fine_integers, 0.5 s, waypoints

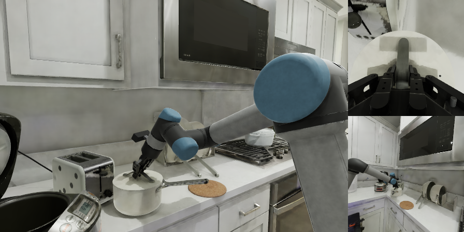R 700 199 138, 48 24 -84, 44 -90 0, 20. Camera -29 542 449, 81 -58 -10, -58 -81 0
69970,19931,13811,-28254,-6585,-8198,1964

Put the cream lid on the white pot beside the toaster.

69908,19897,14053,-28266,-6580,-8198,6022
